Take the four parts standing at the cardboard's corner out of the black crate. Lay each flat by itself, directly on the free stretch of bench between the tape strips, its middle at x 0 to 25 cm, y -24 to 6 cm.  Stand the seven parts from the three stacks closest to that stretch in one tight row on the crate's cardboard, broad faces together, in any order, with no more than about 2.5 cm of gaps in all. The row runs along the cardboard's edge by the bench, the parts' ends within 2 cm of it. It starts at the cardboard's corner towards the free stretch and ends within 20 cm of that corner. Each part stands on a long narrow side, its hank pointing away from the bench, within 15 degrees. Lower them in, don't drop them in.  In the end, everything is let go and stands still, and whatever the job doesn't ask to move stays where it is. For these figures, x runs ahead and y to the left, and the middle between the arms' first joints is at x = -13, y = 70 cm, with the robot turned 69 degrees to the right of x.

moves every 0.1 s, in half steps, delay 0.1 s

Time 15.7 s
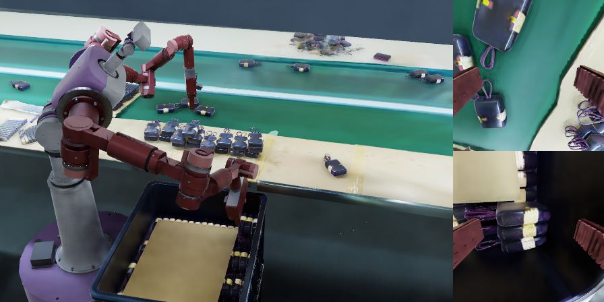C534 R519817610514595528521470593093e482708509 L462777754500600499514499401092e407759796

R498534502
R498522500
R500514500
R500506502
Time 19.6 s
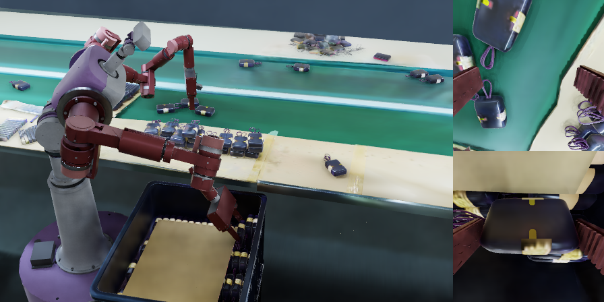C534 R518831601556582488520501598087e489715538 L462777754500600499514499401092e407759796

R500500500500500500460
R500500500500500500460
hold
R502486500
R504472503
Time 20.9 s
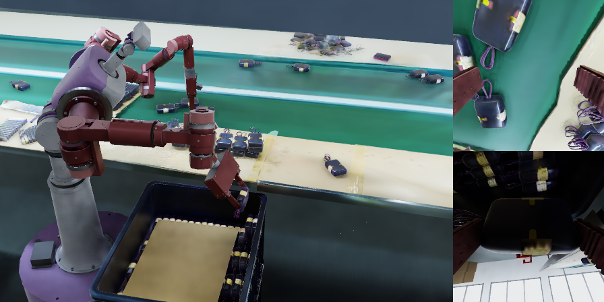C534 R520788603558581491535486593087e488689529 L462777754500600499514499401092e407759796

R573424541557556484490
R590464550563560483490
R597488557567558488490
R598498559568556490490
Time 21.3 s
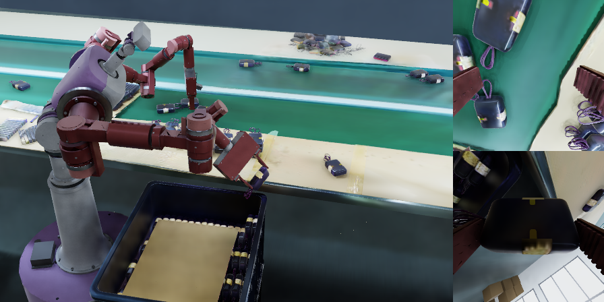C534 R537774613565576499565445553087e487691526 L462777754500600499514499401092e407759796

R599502557572556493490e505554519
R599502557574554495490e505554521
R598502559575552499490
R596504559577550501490
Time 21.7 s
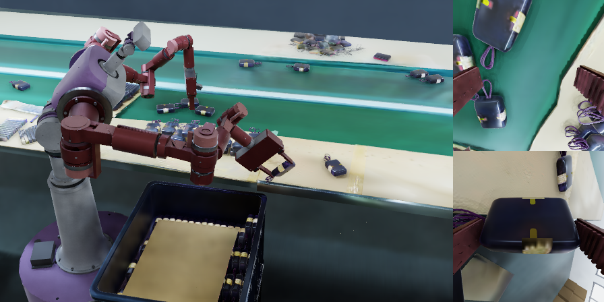C534 R559773626571569510570430485087e488704530 L462777754500600499514499401092e407759796

R597514557576548503490
R597524557578546508490
R587530551575542511490
R578532548571538513490
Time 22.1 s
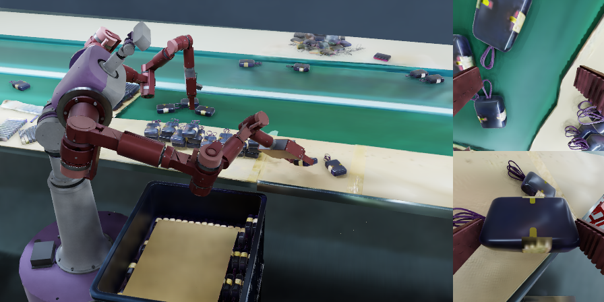C534 R580776638575562523555461426087e487720538 L462777754500600499514499401092e407759796

R552532534555528510490e491540535
R531528521539518508490e493526521
R517520509521510505490
R504516503508504503490
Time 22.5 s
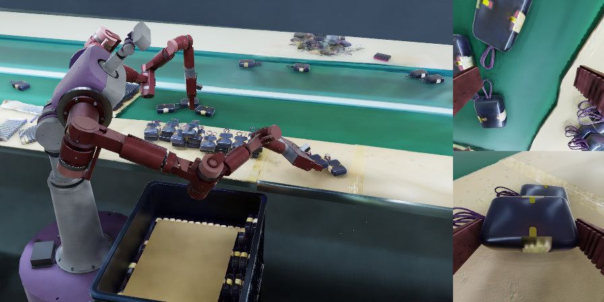C534 R591782645576557531540496408087e486729544 L462777754500600499514499401092e407759796

R500512500
R500506500
hold
hold
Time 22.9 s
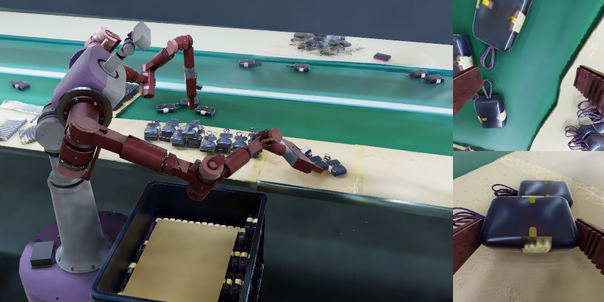C534 R591784645576557531539499408087e485730545 L462777754500600499514499401092e407759796

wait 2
R498506500
R498512500
R498516500
R496520499
R496516499502500502490
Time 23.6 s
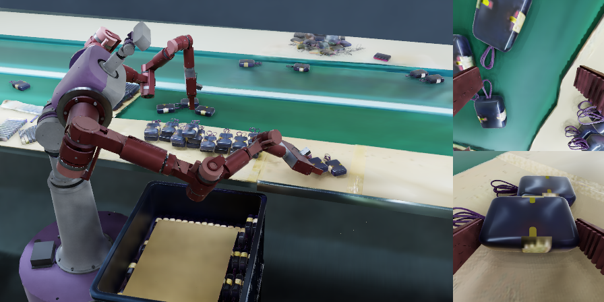C534 R591786645576557531539499408087e485731545 L462777754500600499514499401092e407759796

R498512500
R500506500500500500514
R500502498500500500506
hold
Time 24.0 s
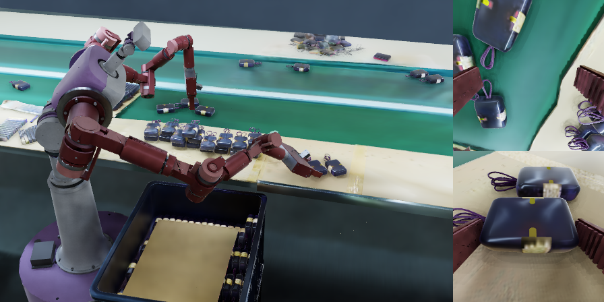C534 R591788645575558532539500408092e484732545 L462777754500600499514499401092e407759796

hold
hold
hold
R496488497
R495478495
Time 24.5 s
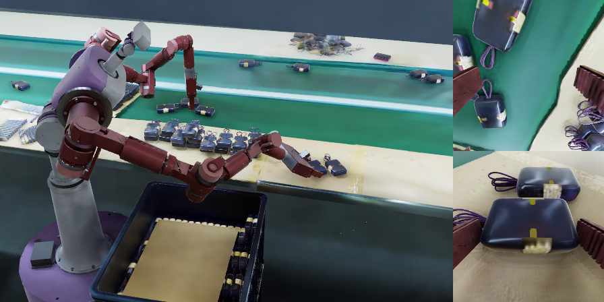C534 R590788645575558532539500408093e484732545 L462777754500600499514499401092e407759796

R489464492
R483450491
R474450484488494500500
R463454476480490499500
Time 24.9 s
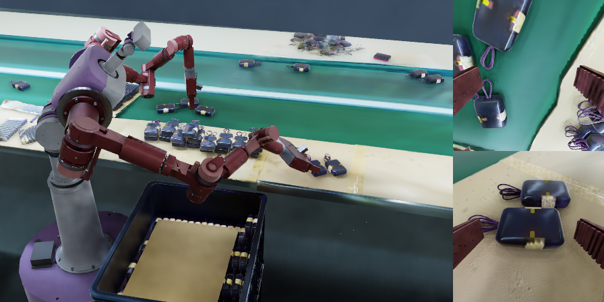C534 R587780644575558532540498408093e485728540 L462777754500600499514499401092e407759796

R441466461464476499500
R423480450447464500500
R416490441437452501500
R408498438431442504500
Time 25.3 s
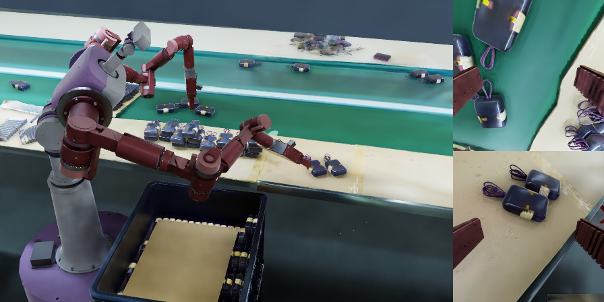C534 R572775635568568527560470426093e487717530 L462777754500600499514499401092e407759796

R406498438435438504500e497412451
R406496439438432507500e493416452
R406498438446430508500
R406498439452428509500
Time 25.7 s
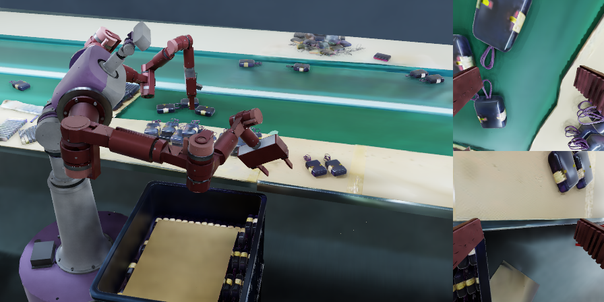C534 R551775622552583521585449486093e486701520 L462777754500600499514499401092e407759796

R406498439458426508500
R406498441464424509500
R423506450473422508500
R437512458479420507500
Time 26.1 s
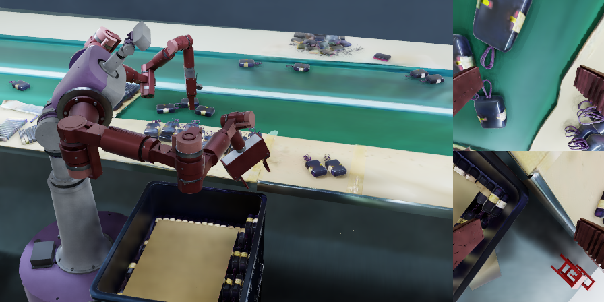C534 R531775610534592520575460552093e481693508 L462777754500600499514499401092e407759796

R459546474483426504500
R479576489490430502500e496526489
R490596497495444503500
R499604504498462502500
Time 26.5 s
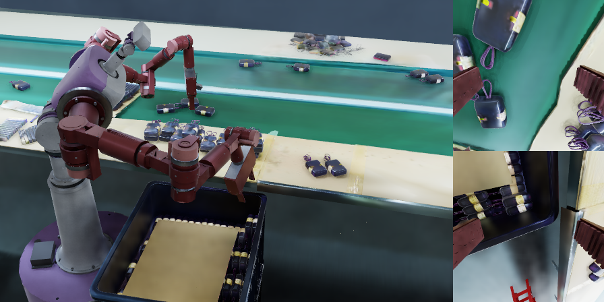C534 R523786605519595525534469589093e478696502 L462777754500600499514499401092e407759796

R503602507498478502500
R507596509500490500500
R509586509
R509576509
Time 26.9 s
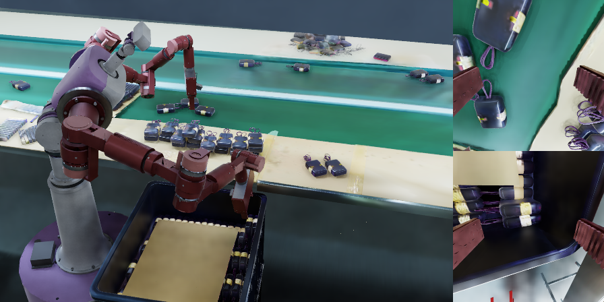C534 R525807606515595528521470593093e480706505 L462777754500600499514499401092e407759796

R505564507
R501556504
R500544502
R498534502
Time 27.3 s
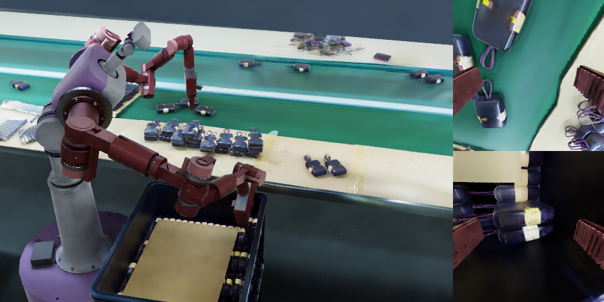C534 R526820608514595528521470593093e481713509 L462777754500600499514499401092e407759796

R500522500
R500512500
R500506500
hold
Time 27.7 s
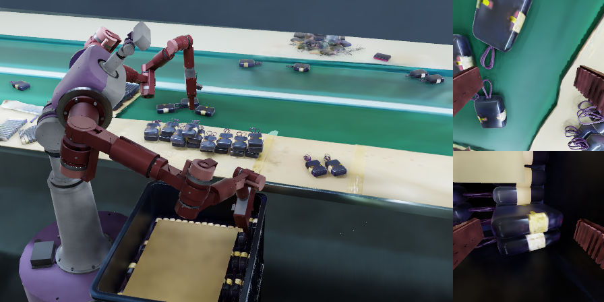C534 R526824608514595528521470593093e481716510 L462777754500600499514499401092e407759796

hold
hold
R500504502
R500508502
R501514504
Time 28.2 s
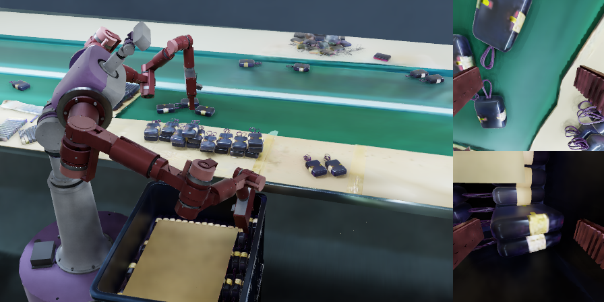C534 R526825608514595528521470593093e481716511 L462777754500600499514499401092e407759796

R501520504
R499524504
R499524504
R498516498
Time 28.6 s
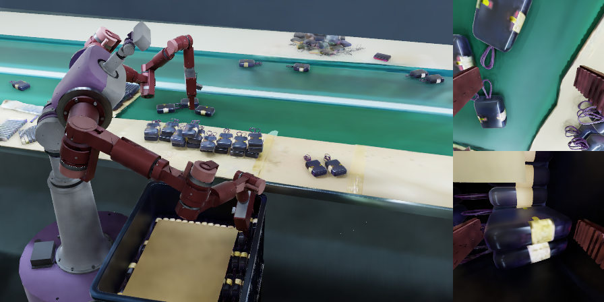C534 R526829609514595528521470593093e481719512 L462777754500600499514499401092e407759796

R499510492
R498504484
R495498477
R494496473494500501500
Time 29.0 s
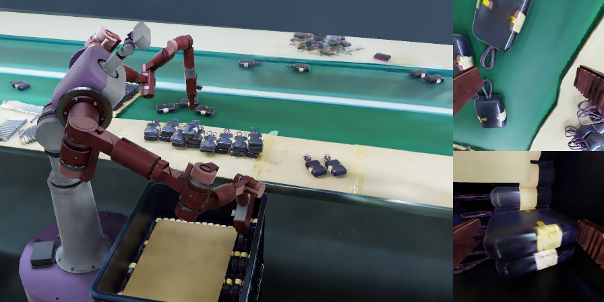C534 R526831607515595528520469593093e480719512 L462777754500600499514499401092e407759796

R494496471490500502500
R496494473484500498500
R496494475481500491500
R498492488482500485500
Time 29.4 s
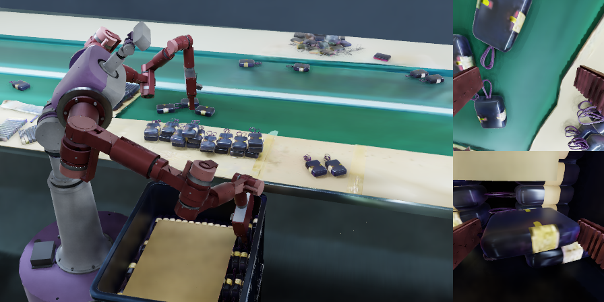C534 R524831600515597519521478595093e481716511 L462777754500600499514499401092e407759796

R502490500481500481500
R501492504484498484500
R503494507490498488500
R501498504495500495500
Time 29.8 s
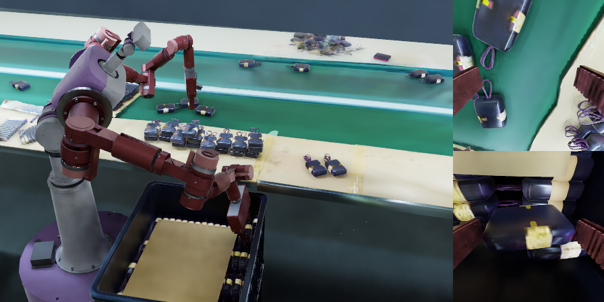C534 R524829600527596507519488597093e484713516 L462777754500600499514499401092e407759796

hold
hold
hold
R500502500495500491500
R500504500489500482500
